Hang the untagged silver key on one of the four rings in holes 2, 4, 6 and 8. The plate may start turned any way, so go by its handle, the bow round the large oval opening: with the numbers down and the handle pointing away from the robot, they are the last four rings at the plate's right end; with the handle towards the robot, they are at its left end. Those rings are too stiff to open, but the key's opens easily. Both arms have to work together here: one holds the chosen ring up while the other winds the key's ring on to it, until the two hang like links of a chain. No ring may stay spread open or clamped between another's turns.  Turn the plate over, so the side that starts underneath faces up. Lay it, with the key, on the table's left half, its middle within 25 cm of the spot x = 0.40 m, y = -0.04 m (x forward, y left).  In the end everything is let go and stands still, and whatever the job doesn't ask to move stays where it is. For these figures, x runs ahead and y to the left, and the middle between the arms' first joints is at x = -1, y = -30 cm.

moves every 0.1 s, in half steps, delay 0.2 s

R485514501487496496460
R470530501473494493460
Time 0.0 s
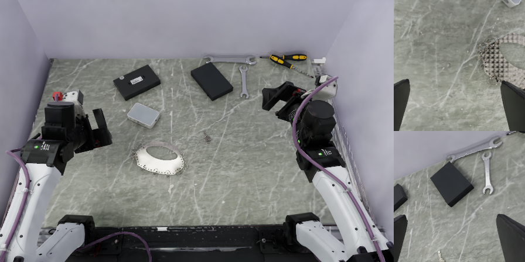C559 R559669382490513599589545503088 L427694356503571570596479517089

R457540502460490488460
R449532502458490486484
R456534500456492485488
R460536495456492485500
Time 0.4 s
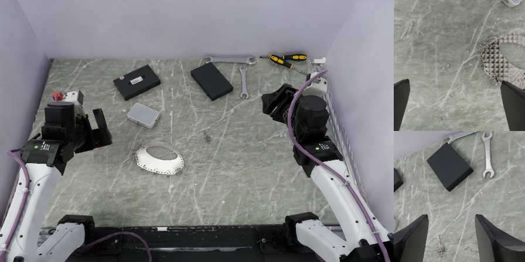C559 R554675383486526595590543501042 L427694356503571570596479517089

R461538495455492485500
R460540495455492485500
R458542494453492484500
R458542492453492484500
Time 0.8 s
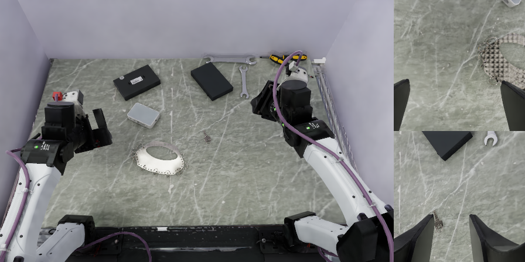C559 R546682384483549586593536498035 L427694356503571570596479517089

R458542492455494485500
R459542490455494485500
R460544488455494485500
R460544488452494486500
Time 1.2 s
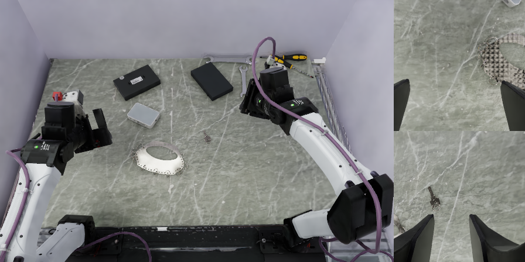C559 R539690384482569570596528497035 L427694356503571570596479517089

R460544488452494486500
R456546485452492486500
R454548480451492488500
R453548478449490487500
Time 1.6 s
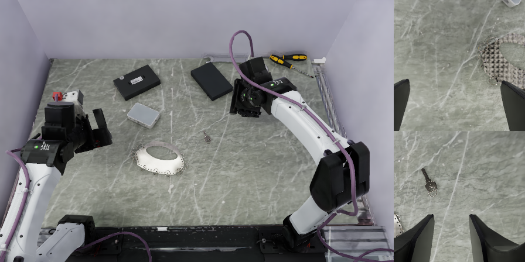C559 R532699385486584552598519495035 L427694356503571570596479517089

R453550476449490489500
R453550476448490487500
R455556472448490487500
R455558470446490486500
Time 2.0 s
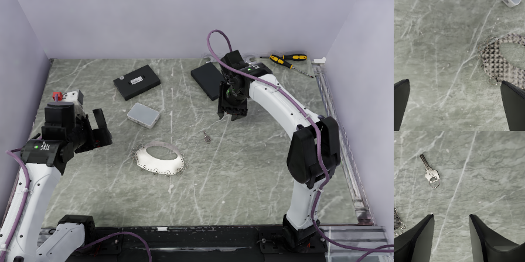C559 R525708386490595531599512497035 L427694356503571570596479517089

R458560467448492487500
R467556466451492488500
R475546462458492488500
R487522462469494492500
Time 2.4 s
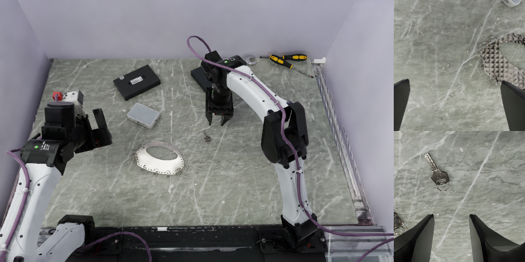C559 R517720387495599509600505500035 L427694356503571570596479517089

R493512466475496494500
R494508468480496496500
R493510477482496496500
R492516478482496496500
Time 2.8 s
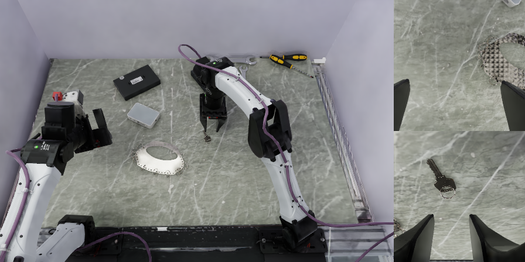C559 R514727385498600497600502501035 L427694356503571570596479517089

R493514477483496494500
R495506477487496496500
R496502475489496496500
R497502478490496499500
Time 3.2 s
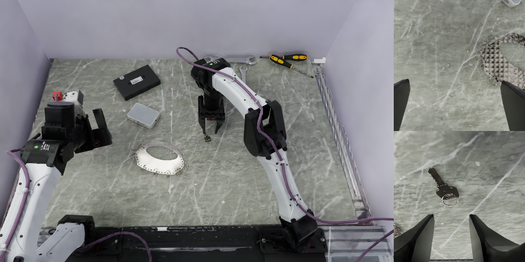C559 R513730385499600492600501501035 L427694356503571570596479517089

R496506480490496499500
R498508480491496497500
R498508480491496497500
R498504480492496497500
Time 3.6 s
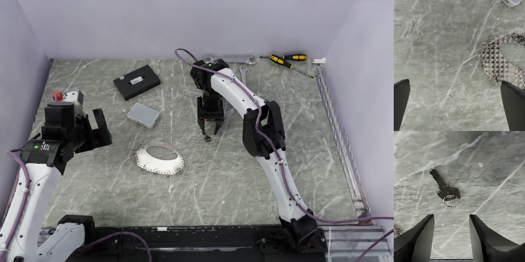C559 R513731385500600491600501502035 L427694356503571570596479517089

R498500482492496497500
R499500483492496497500
R499500483492496497500
R499498483492498497500
R501496485494498498500
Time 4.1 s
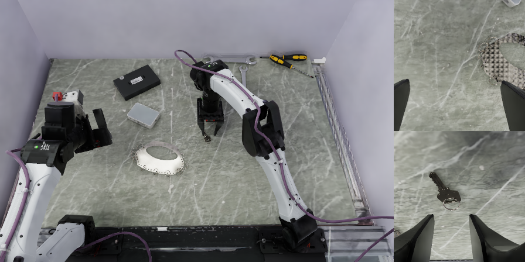C559 R513732384500599490600500502035 L427694356503571570596479517089

R501494492
R501494498
R499494502
R501496503
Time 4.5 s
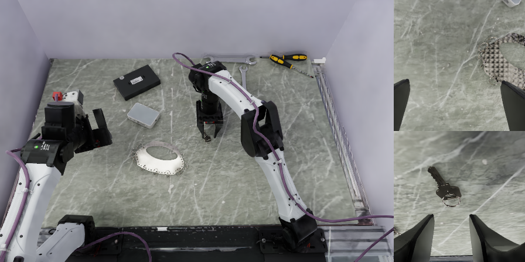C559 R513733382501599487600499504035 L427694356503571570596479517089

R501500503
hold
hold
hold
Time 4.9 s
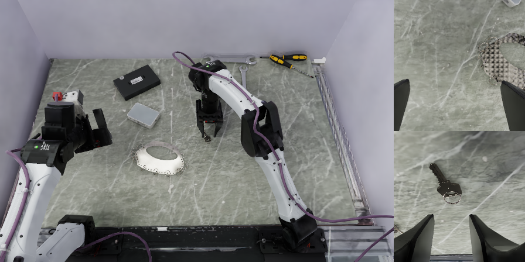C559 R512732382501599487600499504035 L427694356503571570596479517089

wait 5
R501512496500498500494
R501520492500494500494
R501526490500494500500
R498518493501494503500
R492508499505494504500
R491504503507494504500
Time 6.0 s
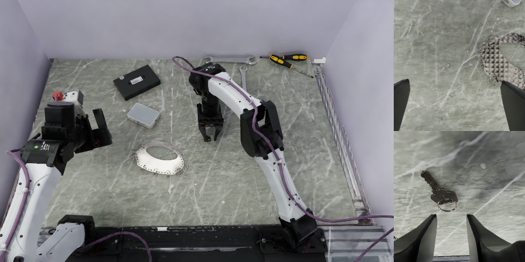C559 R514736380503599484600498505030 L427694356503571570596479517089

R491502501507494504500
R492502499507496504500
R491500501507496504500
R491500503508498503500
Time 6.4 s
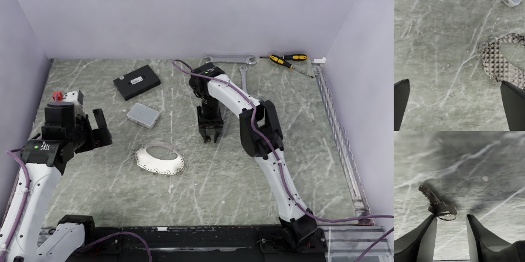C559 R514738380502599484600499507030 L427694356503571570596479517089

R491502508508498503500
R491500508508498503500
R491500508508498503500
R492500506508498503500
R491500508508498501500
R492500506508498501500
R491500508508498501500
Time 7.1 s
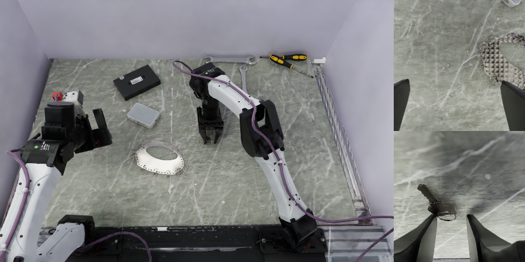C559 R514738379502598483600499507030 L427694356503571570596479517089

R496500507508498501500
R497500508506500500500
R497500508506500500500
R497500508
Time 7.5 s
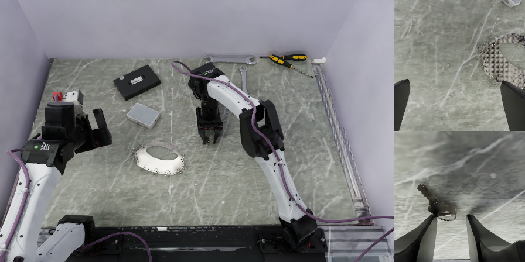C559 R513738379501599484600500508030 L427694356503571570596479517089

R497500508
R497500508
R499500508
R500500506
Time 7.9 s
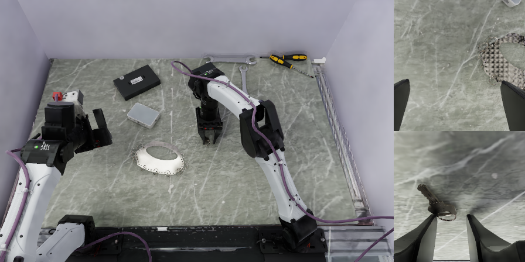C559 R513738379501599484600500508030 L427694356503571570596479517089

R499500508
R499498508
R499494508
R497494508
R496494507
R496494507
R496494507
R496494507
R496494507
R496494507
R496494507
R496494507
R497494508
R499496504
R503498499
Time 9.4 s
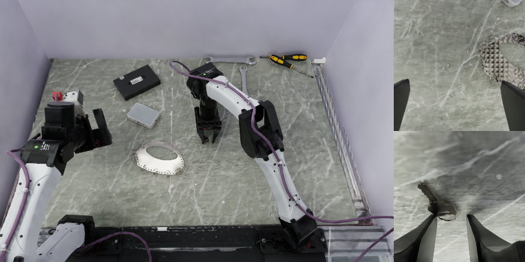C559 R512738380501599487600500509030 L427694356503571570596479517089

R504500493
R505502491494502498500
R506502489494502498500
R505502491
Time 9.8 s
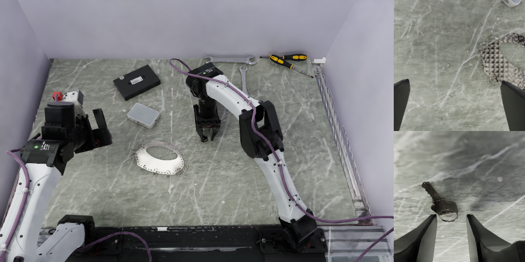C559 R511737382500599490600501509030 L427694356503571570596479517089

R505502491
R504502493
R502502494
R501502496
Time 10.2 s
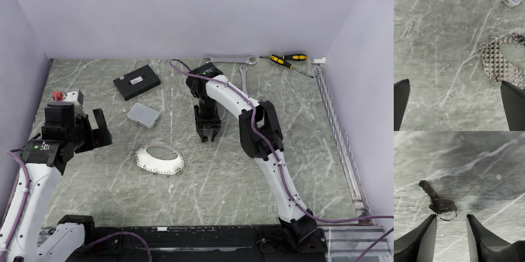C559 R511737381501599488600500508030 L427694356503571570596479517089

R501502496
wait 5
R497502497
R495502496
R493502496
R493502496
R493504496
R493506496
R493508496
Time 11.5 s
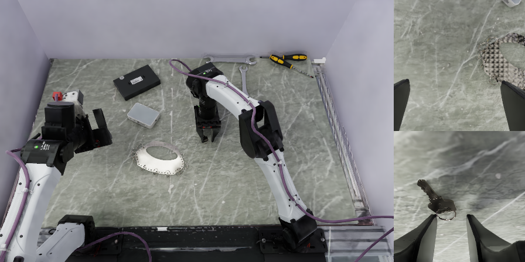C559 R511737381502599488600499508030 L427694356503571570596479517089

R493510496
R493510496
R492508497
R490506499
R490506499
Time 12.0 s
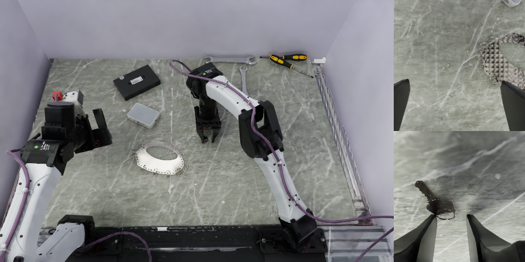C559 R512738380502599487600499508030 L427694356503571570596479517089

R490506499
R492506499
R493506502
R495504503
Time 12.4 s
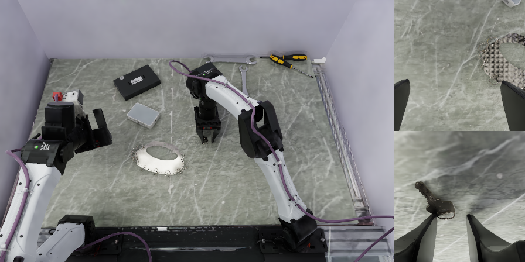C559 R511738380502599487600499508030 L427694356503571570596479517089

R497504503
R499504504
R499504504
R499504502
R499504502
R499504502
hold
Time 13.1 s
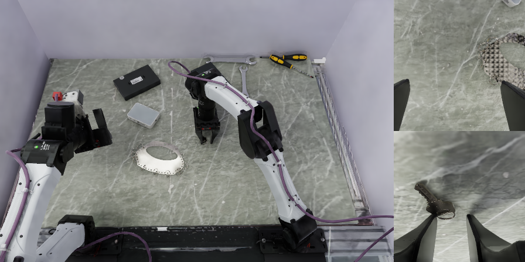C559 R511738379501599486600500508030 L427694356503571570596479517089

hold
R501496503
R501490504
R501486504
R501482504
R498482506
R496482505
R494482504
R491484501
R493484502
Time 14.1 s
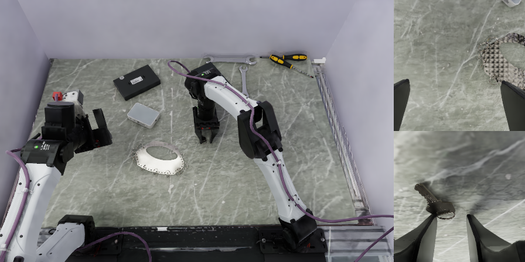C559 R510738380501599487600500508030 L427694356503571570596479517089

R496484501
R500484500
R502484501
R502484501
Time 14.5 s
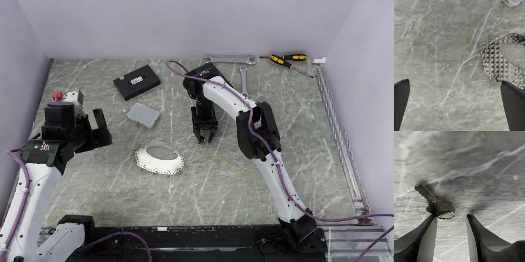C559 R509738380501599487600500508030 L427694356503571570596479517089

R502484501
R502484501
R502484501
R504486499
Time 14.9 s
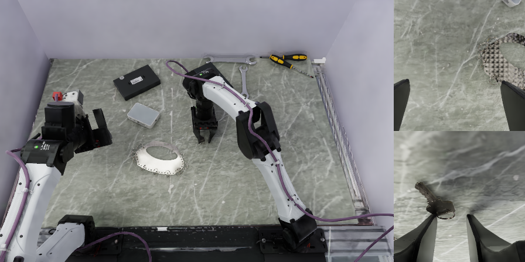C559 R509738380501599487600500508030 L427694356503571570596479517089

R505488497
R505492497
R503492499
R502494501
